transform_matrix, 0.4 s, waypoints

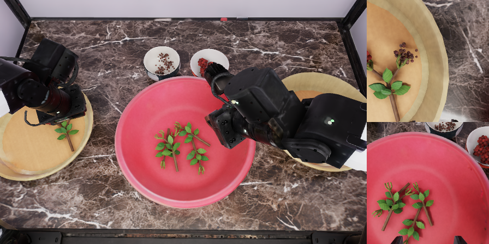R 256 -65 211, 52 41 -75, 60 -80 -3, 46. L 311 284 117, 31 3 -95, 32 -94 7, 31. Camera -2 2 706, 44 1 -90, 1 -100 -1
right matrix: 0.611 0.596 0.521 0.256 0.430 -0.802 0.414 -0.065 0.665 -0.029 -0.746 0.211; gripper: 0.046
left matrix: 0.897 0.320 0.305 0.311 0.326 -0.945 0.035 0.284 0.300 0.068 -0.952 0.117; gripper: 0.031

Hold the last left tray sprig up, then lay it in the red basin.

right matrix: 0.536 0.616 0.577 0.272 0.427 -0.788 0.444 -0.078 0.728 0.009 -0.685 0.231; gripper: 0.048
left matrix: 0.883 0.439 0.165 0.265 0.430 -0.898 0.092 0.329 0.188 -0.011 -0.982 0.087; gripper: 0.030
